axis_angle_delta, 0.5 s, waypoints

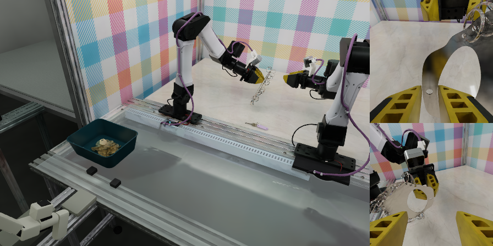R 273 -88 181, 23 97 -5, 96 -23 -12, 58. L 288 30 133, 14 -92 -36, -99 -14 -1, 19. Camera -907 -241 661, 72 42 -55, 50 -87 0

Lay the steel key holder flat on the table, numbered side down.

right position: -2.2 2.8 2.6; rotation: 0.17 -0.32 0.93 13.4
left position: -4.1 -1.4 8.4; rotation: -0.88 -0.26 -0.40 22.6; gripper: 1.3
